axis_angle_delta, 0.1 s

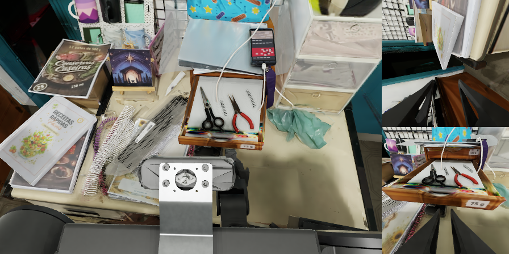R 324 -79 154, 95 3 -31, 3 -100 0, 21. L 219 656 95, 94 -7 -35, -35 2 -94, 49. Camera -4 -17 841, 52 5 -85, 3 -100 -4

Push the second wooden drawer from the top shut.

right position: 0.0 0.0 0.0; rotation: 0.57 -0.82 -0.02 0.1; gripper: 1.9
left position: 0.2 0.0 0.0; rotation: -0.22 -0.68 0.70 0.2; gripper: 5.0
